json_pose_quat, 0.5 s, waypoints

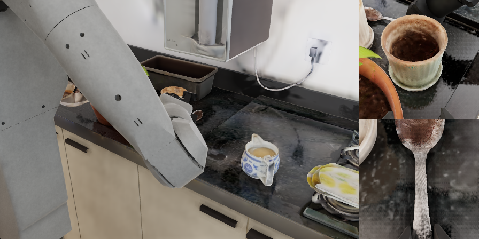R 526 -180 13, 67 21 -71, 21 -97 -9, 17. L 359 24 160, 48 -72 -50, -83 -56 -1, 33. Camera -400 -844 660, 71 53 -47, 60 -80 0
{"right": {"position": [0.526, -0.180, 0.013], "rotation": [0.083, -0.922, -0.082, -0.368], "gripper": 0.017}, "left": {"position": [0.359, 0.024, 0.160], "rotation": [0.232, 0.764, -0.410, 0.442], "gripper": 0.033}}

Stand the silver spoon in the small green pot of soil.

{"right": {"position": [0.519, -0.196, 0.034], "rotation": [0.063, -0.922, -0.127, -0.360], "gripper": 0.000}, "left": {"gripper": 0.034}}
